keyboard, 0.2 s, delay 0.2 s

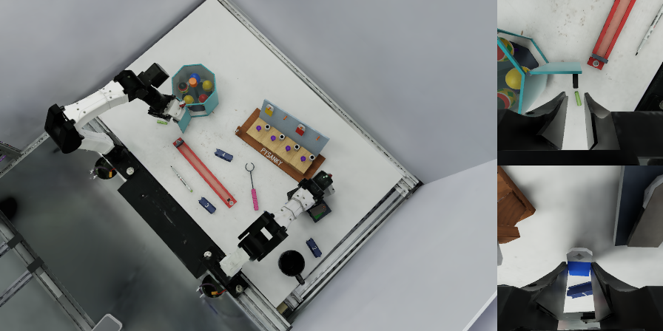R 171 1464 182, 3 100 3, 44 1 -90, 29. L -288 1338 487, 49 83 -26, -43 -3 -90, 25. Camera 1487, 0 98 22, 100 0 0

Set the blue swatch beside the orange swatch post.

R> r1 w1 x29
